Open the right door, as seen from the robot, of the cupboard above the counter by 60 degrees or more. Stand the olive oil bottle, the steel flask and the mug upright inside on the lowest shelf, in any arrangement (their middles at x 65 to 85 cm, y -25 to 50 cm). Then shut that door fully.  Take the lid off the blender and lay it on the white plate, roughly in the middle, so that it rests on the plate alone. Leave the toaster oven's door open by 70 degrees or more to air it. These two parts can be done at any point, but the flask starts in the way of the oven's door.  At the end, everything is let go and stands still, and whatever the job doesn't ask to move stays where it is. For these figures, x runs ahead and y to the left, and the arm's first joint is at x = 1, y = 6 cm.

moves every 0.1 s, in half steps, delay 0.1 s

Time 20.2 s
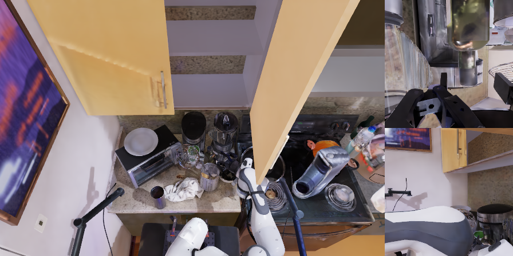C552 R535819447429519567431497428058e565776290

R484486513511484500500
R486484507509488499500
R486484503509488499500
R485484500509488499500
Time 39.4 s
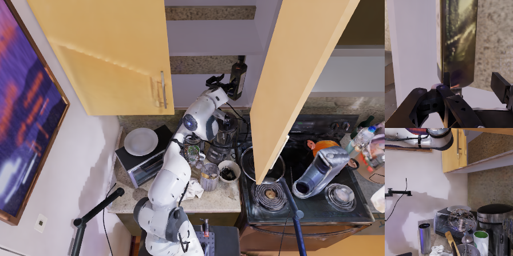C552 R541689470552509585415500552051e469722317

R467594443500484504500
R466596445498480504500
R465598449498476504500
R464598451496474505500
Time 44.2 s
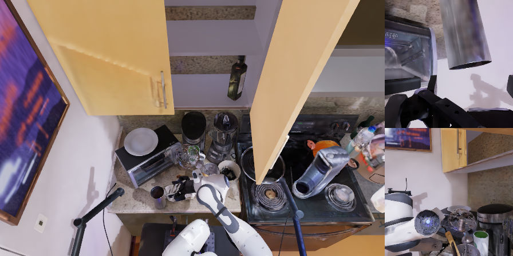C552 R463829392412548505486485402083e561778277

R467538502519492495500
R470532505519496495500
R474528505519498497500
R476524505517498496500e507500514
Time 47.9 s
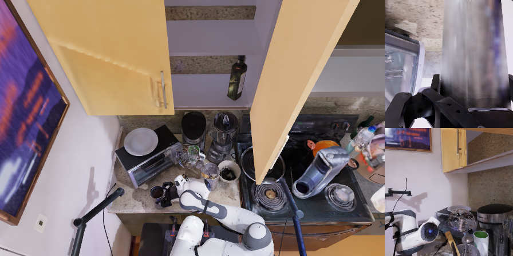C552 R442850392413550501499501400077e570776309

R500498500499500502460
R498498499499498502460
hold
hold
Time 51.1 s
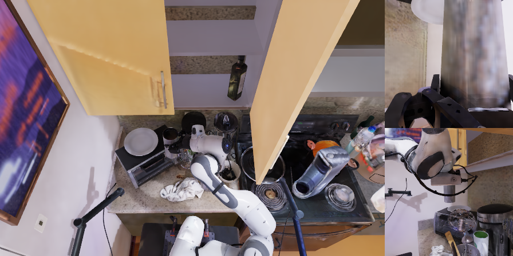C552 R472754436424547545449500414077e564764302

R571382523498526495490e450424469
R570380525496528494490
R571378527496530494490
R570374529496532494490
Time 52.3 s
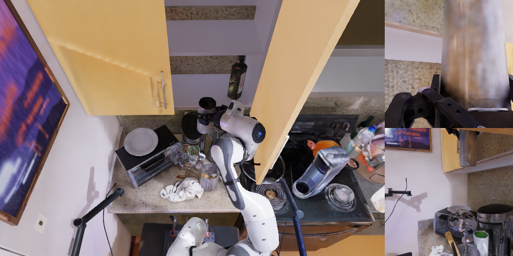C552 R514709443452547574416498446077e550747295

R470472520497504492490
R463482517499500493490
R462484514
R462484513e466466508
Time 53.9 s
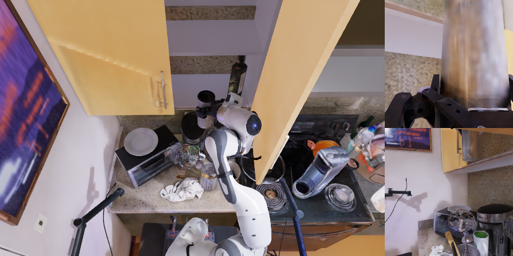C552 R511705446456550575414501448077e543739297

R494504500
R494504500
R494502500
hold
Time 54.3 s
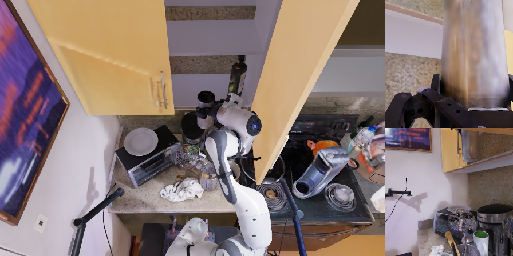C552 R511705446455549574415501448077e544740297

hold
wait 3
R521478507498508499490
R539456510498516499490
R557436519498524499490
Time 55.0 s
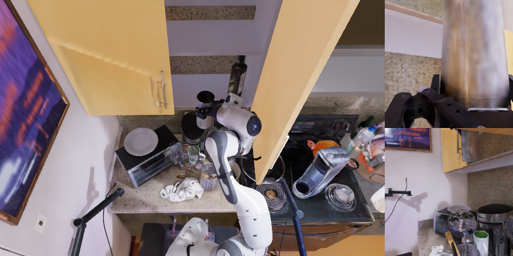C552 R511704446454548575415500448077e543740298

R568426530496528498490
R562436554495530496490
R552448573493530495490
R531466593492526494490
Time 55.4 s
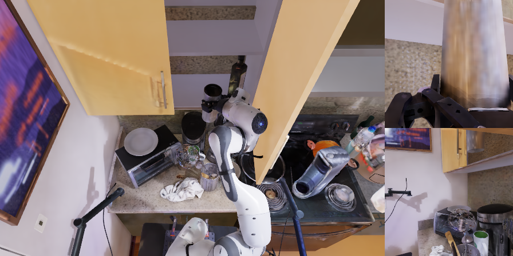C552 R520695451462546580409500458077e540736303

R513478605492522494490
R501484613493520495490
R497486613497518497490
R496484609496516498490
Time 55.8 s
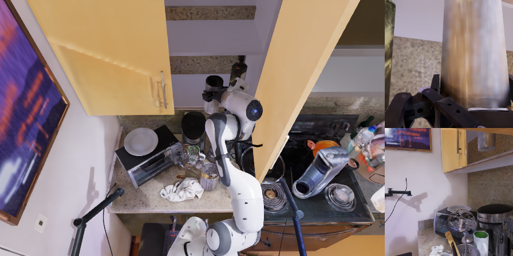C552 R520695467468549581407500463077e534731314

R499484601498516499490
R501482591498516499490
R502480579499514497490
R502478564499512497490
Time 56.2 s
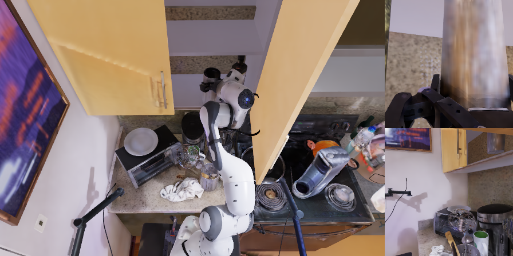C552 R519697479471549582406499467077e530728323

R505476541499510497490
R506480528501510498490
R507486520501508498490
R508492518501508498490
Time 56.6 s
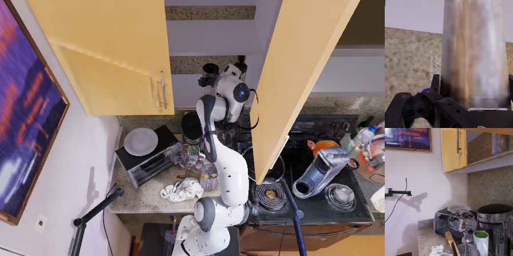C552 R518697485473549583405500469077e526727329

R508496518500506500490
R505500513500506500490
R506502507e480492502
R507504505
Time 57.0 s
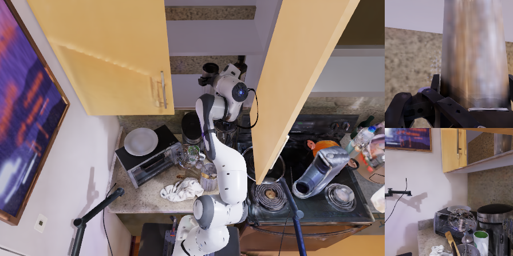C552 R518698487473549583405499470077e525727330

R507508503
R510508502500506496490
R511506500498506495490
R512502498498506495490
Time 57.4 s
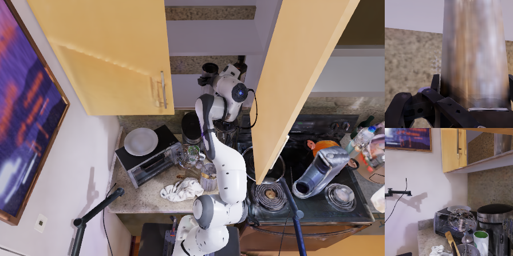C552 R518698488473548583405499470077e525727330

R510502498497506497490
R512502496497506497490
R512502496497504497490
R510502498497504497490
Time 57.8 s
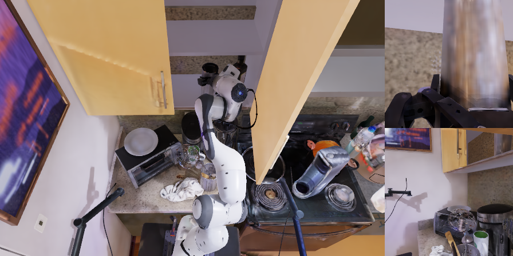C552 R518698488474549584404499471077e524727330

R505502498
R503502497
R503502499
hold
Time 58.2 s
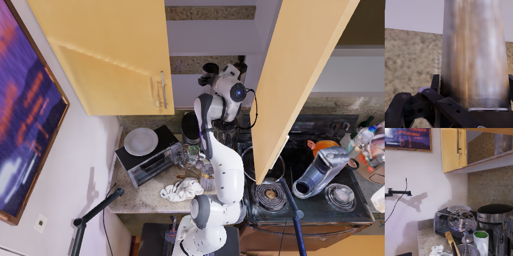C552 R519698488476549584404500472077e523726330

hold
hold
hold
hold
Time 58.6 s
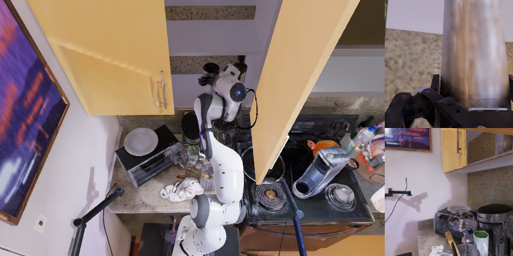C552 R519698488476549584404500473077e523726330

hold
hold
hold
hold
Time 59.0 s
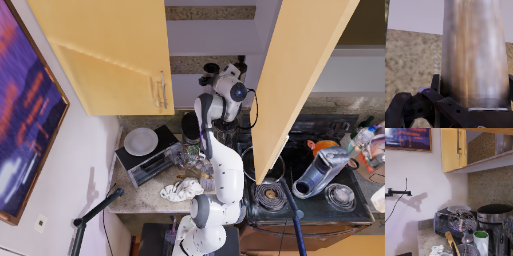C552 R519698488476550583404500472077e523726330

R496500500502498501514
R496500500502498501507
R496500500502498501507
hold
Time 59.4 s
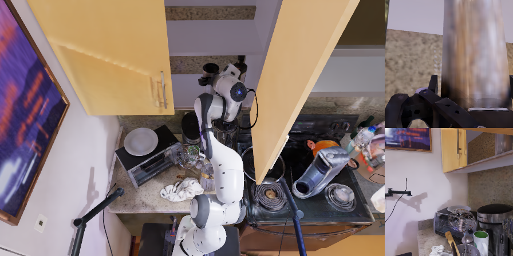C552 R519699488476550583404500472083e523726330

hold
hold
hold
hold
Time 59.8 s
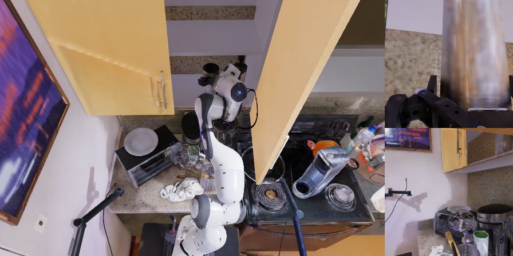C552 R519698488475549583404500471083e523726330

hold
hold
hold
R511500472
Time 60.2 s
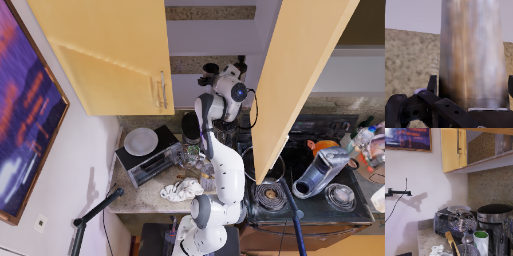C552 R518699488475549583404500471083e524726329

R521496444
R525496439
R530500426
R529510419
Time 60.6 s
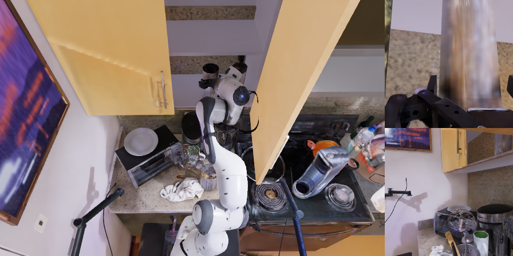C552 R521696479475548584404501470083e527727321

R528518412
R522540414499504502500
R516560418500502504500
R507584431502502505500
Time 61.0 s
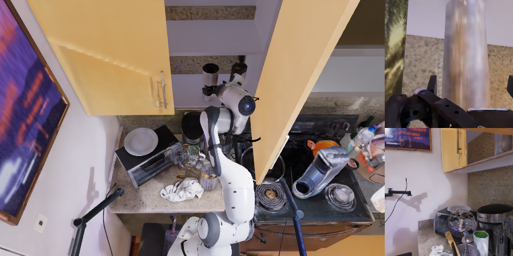C552 R525699467475547584404502471083e532729310

R499600444504502506500
R494608452504502506500
R492612458505502504500
R492610458
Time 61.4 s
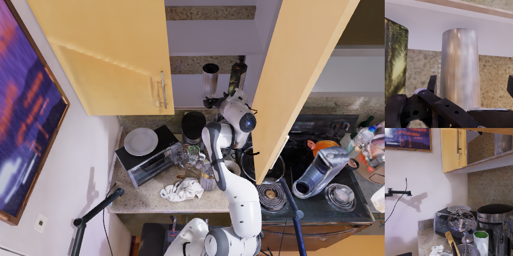C552 R524711462474545586405502470083e536734299

R493608458
R497608460499504502467
R501608461497504501467
R502608464497506501470
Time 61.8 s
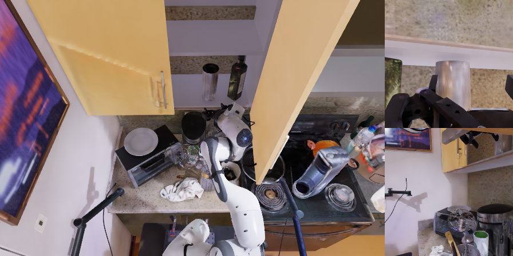C552 R523727456473544586405502469066e539738290

R502608468494506500479e489514452
R503610471490506498488
R506610474487506495500
R508610482484508491500
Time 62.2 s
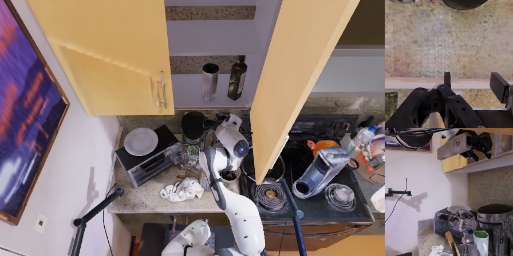C552 R522739453474547584405502470050e539741285

R510612487481508488500
R513610490479510487500
R518612499474510485500
R521614507470510483500
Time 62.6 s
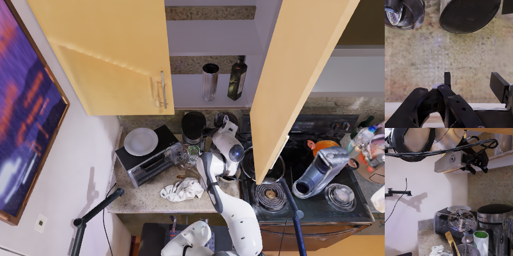C552 R520755450477556580405505470050e536739284

R521616511468510483500
R524618514470506483500
R528620516471502486500
R531620515475496487500
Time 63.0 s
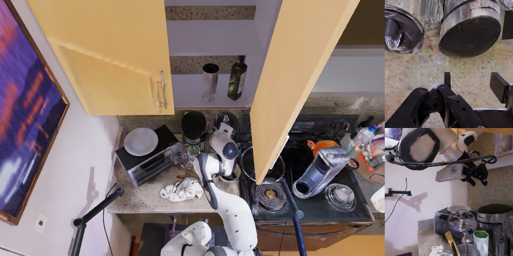C552 R520770452481566573405508468050e534736288

R531620515480488490500
R524616516487482495500
R521612517490478498500
R518610518497472501500
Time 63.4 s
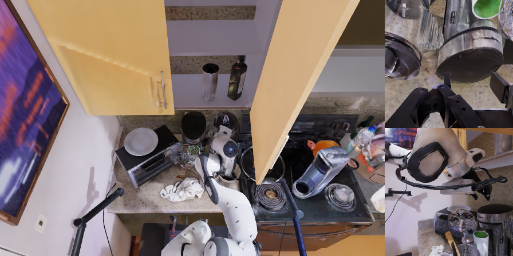C552 R522784453478571567409509460050e536736293

R515606521500468504500
R512596518503468508500
R508594518506464511500
R509590519509462515500e596586540
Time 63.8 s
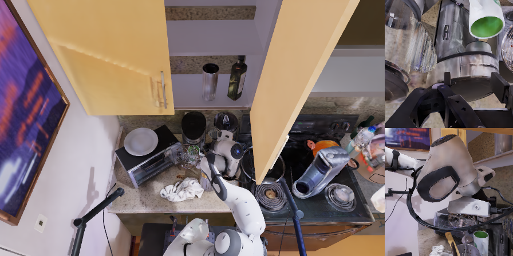C552 R522802455465570562418509443050e547743299

R511570520509468515500
R511566520508468516500
R511562520508466518500
R512568518505462519500
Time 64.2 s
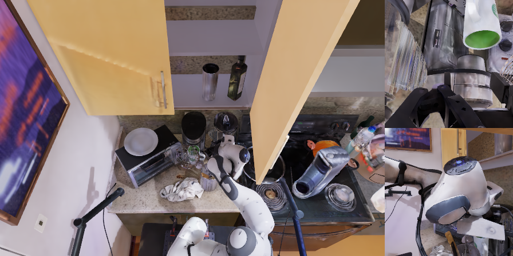C552 R522812457451565558429509430050e558754304

R514572519504462521500
R513572521505460524500
R513570521505462524500
R514552519502472520500
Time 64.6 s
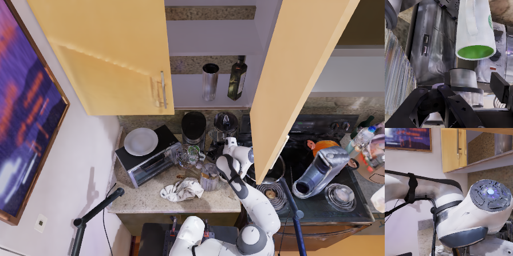C552 R522822459438560550441507419050e565766308

R515544517501474520500
R515538515499478517500
R516538513498480514500
R517530511498484510500
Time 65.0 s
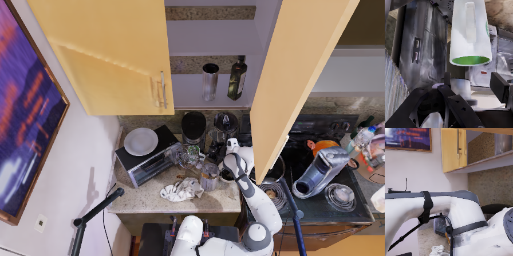C552 R522828460428555543451504413050e570777313

R518528509498486510500
R518526508497488507500
R519526506497490507500
R519526506497490507500
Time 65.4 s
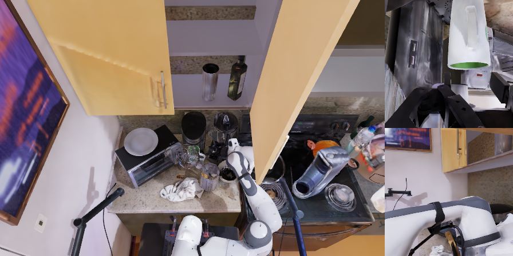C552 R522831461423552538458504409050e572783317

R519526506496490509500
R519524506496490509500
R519520506495494507500
R517514505496496505500
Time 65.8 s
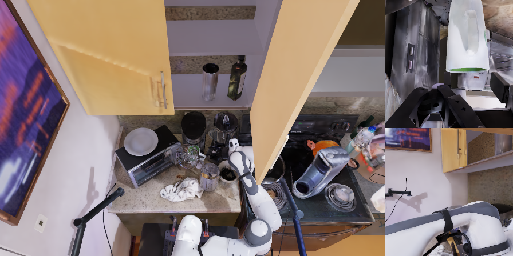C552 R522834462420549535461504408050e572786319

R518510503495498502500
R518508499
R520508499
R520508499
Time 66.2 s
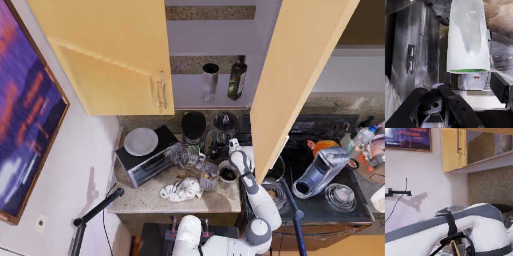C552 R522834462420549534462503408050e572787320

R518508499
R513506501
R506504500
hold
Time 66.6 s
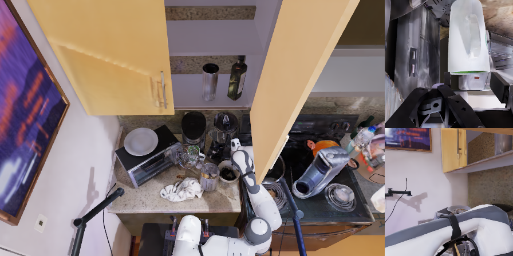C552 R524834462419548534462501408050e572787321

hold
hold
R502502496
R502502496
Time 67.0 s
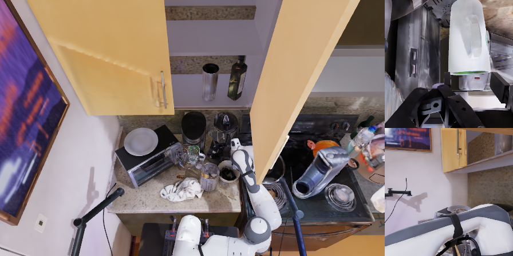C552 R524835462420549533462501407050e572786321

hold
hold
hold
hold
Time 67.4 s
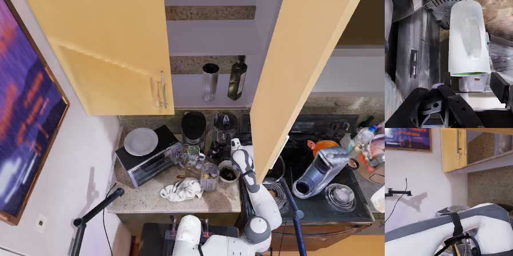C552 R524835462420550533463501407050e572786322

hold
R494516500502492505500
R490532502501482509500
R486544507502478512500
R484546517502480512500
R475544524504486512500
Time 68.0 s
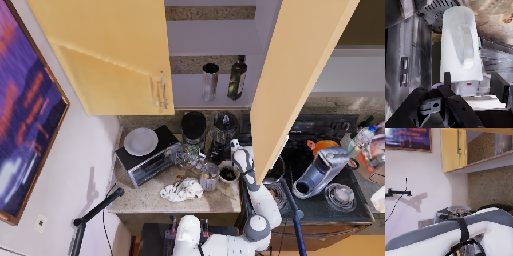C552 R523840460417549525471500404050e572787325

R468542526502490510500
R462536523503494508500e497528538
R459534522501496507500e497520533
R459528522
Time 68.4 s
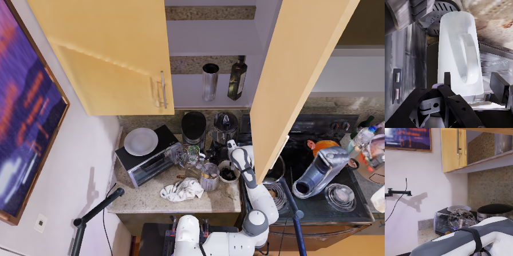C552 R517847462414546520477499403050e572791331

R459526526
R459518526
R458510524
R459504520504504502475
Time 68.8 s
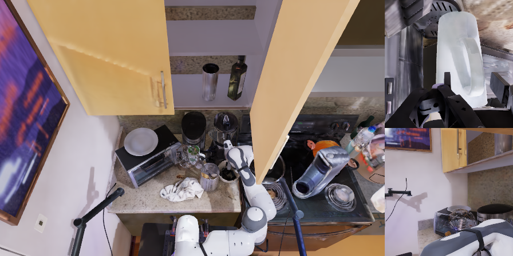C552 R512849464414546519478499403050e571791334

R463502517503504503475
R471502514503504503478e497498507
R475502513501504503488e497496507
R476502512
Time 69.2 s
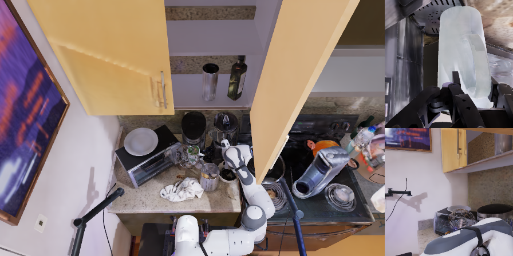C552 R509849465413545520477499403024e571791335

R478504511
R479504509
R479504509
R480504507502502501475
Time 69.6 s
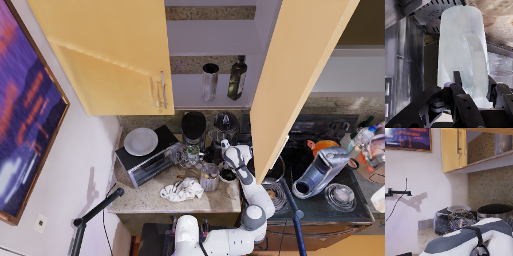C552 R509849466414545522475499403024e571791335

R481502505502500501475
R483500504502498501478
R483500504502498501486
R483500504502498501486
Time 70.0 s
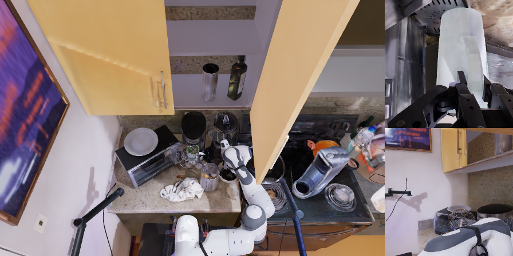C552 R509850466414546522475500403014e571790335

R483500504502498501486
R483500504
R483500504
R483500504
R483500504
R490492502
R500486500
R518484494
R532482490
R561476482
R590470476501502503490
R587470478
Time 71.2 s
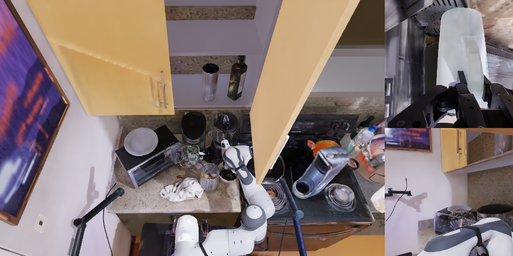C552 R514850465414546522475500403014e571790333

R595460474500508504490
R594450472500510504490
R579450476500508504490
R573442476500510504490
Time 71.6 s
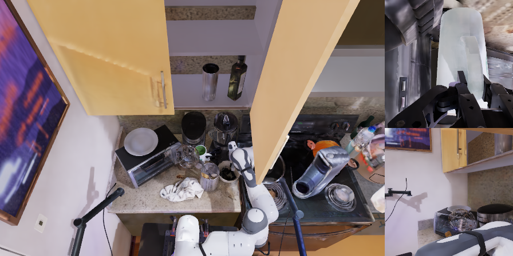C552 R525847462415547526471500404014e572788329

R568436476500514504490
R560432475500518504490
R553430472500522504490
R540430471498526504490
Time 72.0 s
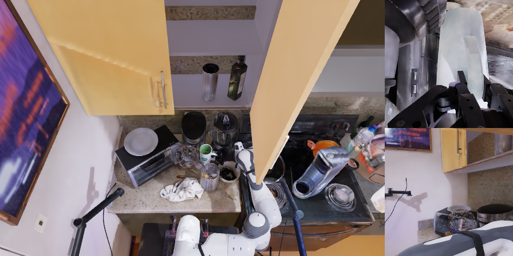C552 R532842460417546532465501407014e572785322

R531430472498530504490
R522430472498532504490
R516430472498532504490
R514430471498534504490
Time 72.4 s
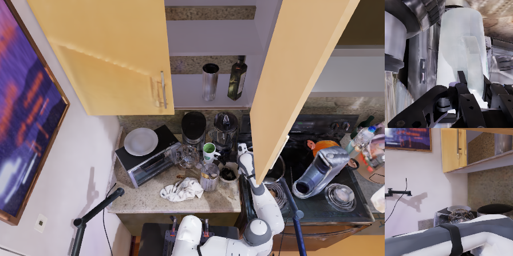C552 R535836458422546542453501412014e571781313

R514428471498536504490
R517424470500538504490
R517420468500540504490
R518414466500544504490
